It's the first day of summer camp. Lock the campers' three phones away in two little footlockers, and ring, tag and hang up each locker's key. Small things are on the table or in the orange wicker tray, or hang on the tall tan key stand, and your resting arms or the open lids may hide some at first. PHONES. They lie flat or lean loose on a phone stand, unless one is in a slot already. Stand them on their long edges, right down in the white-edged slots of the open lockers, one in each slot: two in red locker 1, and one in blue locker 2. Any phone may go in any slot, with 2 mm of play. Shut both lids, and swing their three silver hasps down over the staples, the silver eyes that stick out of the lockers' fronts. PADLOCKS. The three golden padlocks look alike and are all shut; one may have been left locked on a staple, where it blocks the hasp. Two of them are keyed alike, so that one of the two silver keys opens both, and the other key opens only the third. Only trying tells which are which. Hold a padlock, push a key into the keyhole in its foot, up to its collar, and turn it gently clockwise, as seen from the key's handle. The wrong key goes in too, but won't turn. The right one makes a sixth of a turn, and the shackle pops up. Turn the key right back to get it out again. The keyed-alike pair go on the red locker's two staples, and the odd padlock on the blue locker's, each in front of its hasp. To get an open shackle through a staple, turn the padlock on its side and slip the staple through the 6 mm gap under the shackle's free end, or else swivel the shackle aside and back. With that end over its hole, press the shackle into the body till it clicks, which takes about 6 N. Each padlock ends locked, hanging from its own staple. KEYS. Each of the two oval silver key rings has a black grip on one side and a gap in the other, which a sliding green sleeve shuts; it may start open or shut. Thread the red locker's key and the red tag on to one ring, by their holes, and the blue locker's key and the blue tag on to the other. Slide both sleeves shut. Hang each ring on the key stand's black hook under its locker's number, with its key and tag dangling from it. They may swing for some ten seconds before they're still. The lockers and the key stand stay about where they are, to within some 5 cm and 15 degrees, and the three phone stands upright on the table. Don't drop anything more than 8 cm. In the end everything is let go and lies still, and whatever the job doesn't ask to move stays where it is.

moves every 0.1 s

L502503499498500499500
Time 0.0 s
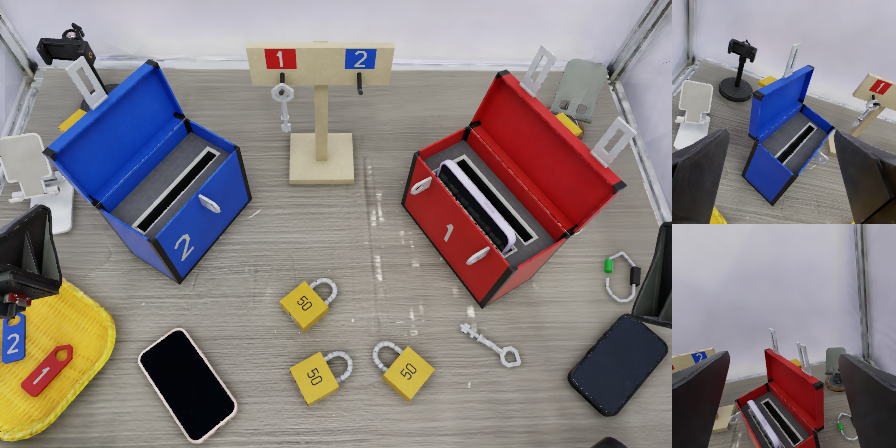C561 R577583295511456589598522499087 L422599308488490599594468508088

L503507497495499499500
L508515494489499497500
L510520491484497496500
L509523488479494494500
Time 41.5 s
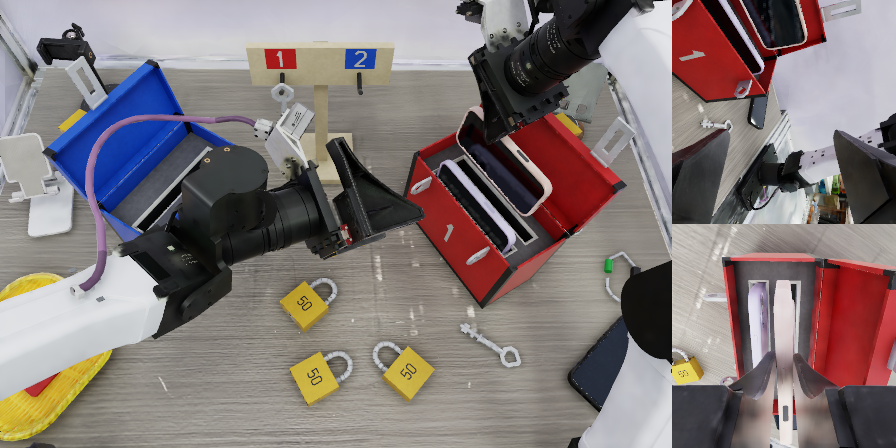C561 R552624354478592534585501552012 L519620321587521545534409477087

R509521493494500496490
R509519492495500496490
R509516491495500496490
R509515490495500496490
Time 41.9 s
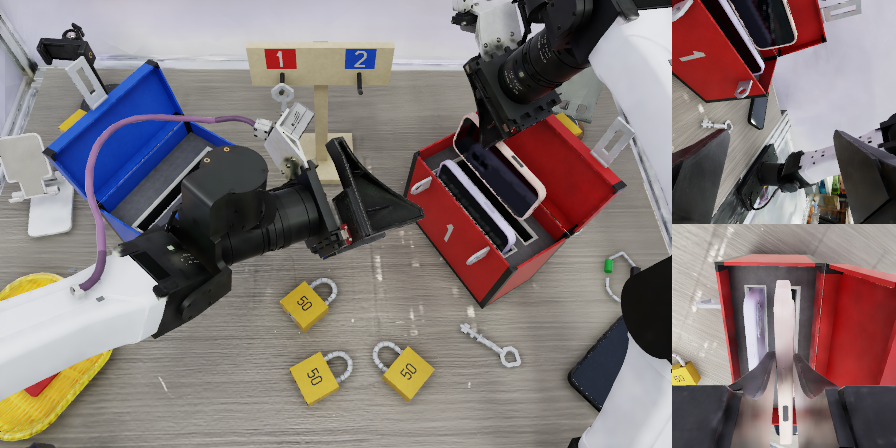C561 R552628354479592532585501553012 L519620321587521545534409477087

R510510489495500496490
R510507489496500496490
R510506489496500496490
R510506488495500496490
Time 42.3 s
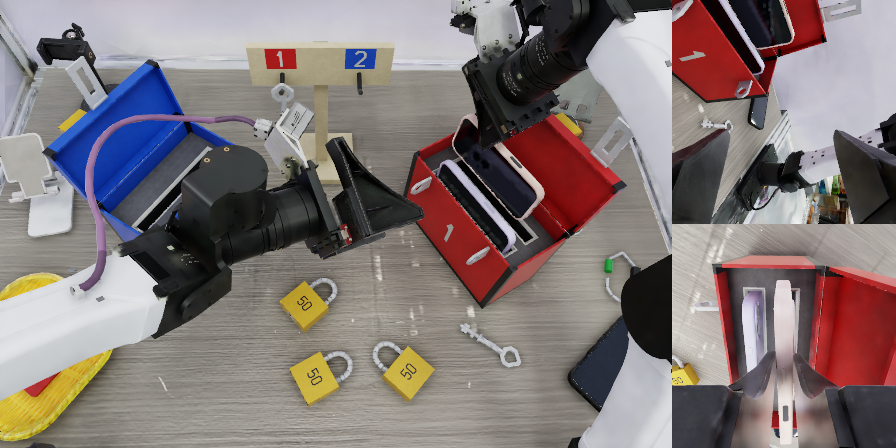C561 R552629355479592533585501553012 L519620321587521545534409477087

R510506487495501496490
R509505488495501497490
R507504488496500497490
R504500491497500498490
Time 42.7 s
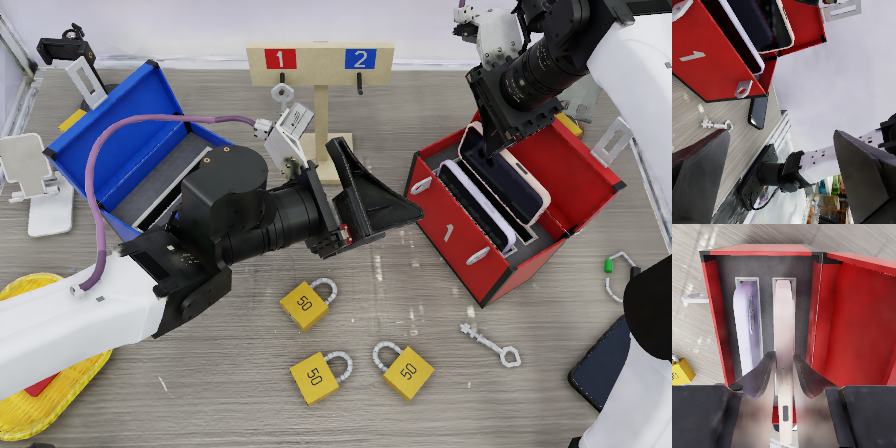C561 R554631353481594530585500552011 L519620321587521545534409477087

R501499494
R500498497
hold
R498499500
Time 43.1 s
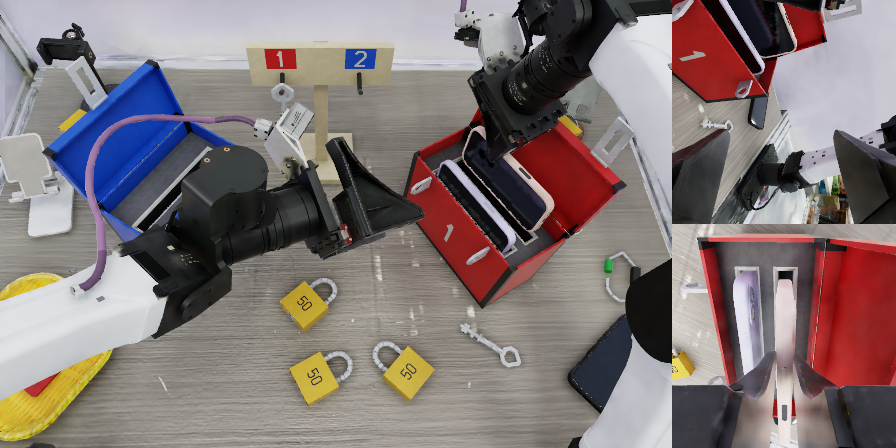C561 R555631351482594528585500552011 L519621321587521545534409477087

R498499501
R498499502
R498499502
R499499502
R499499502
R499499502
R499499502
R499499502
R499499502
R499499502
R500499502
R500499502
R500502501
R499505501
R499508500
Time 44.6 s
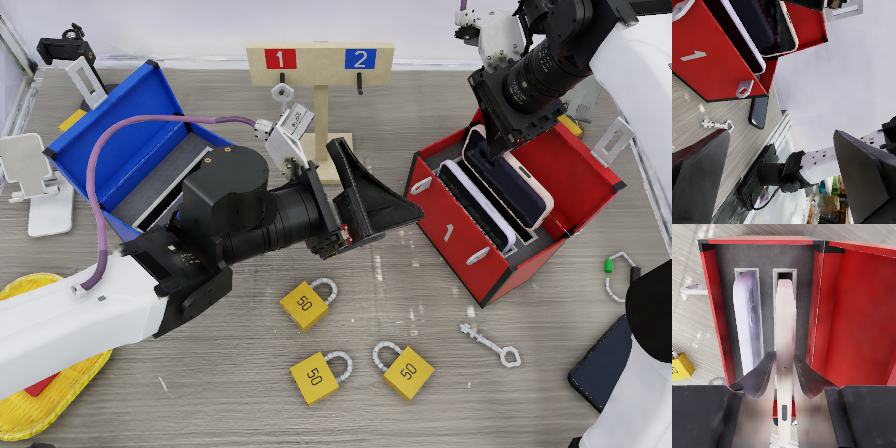C561 R555631352482594529585500552011 L519621321587521545534409477087

R499511499
R500512497
R500513497
R500513497
